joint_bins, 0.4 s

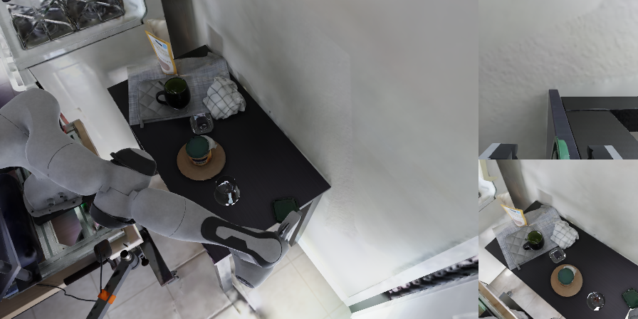R joints -64 91 26 -47 72 120 1, 609 -510 10, 94 31 -14, -13 -4 -99, 43. Camera 236 -742 1097, 26 43 -87, 85 -53 0

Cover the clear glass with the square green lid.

128 129 128 129 129 127 128 110
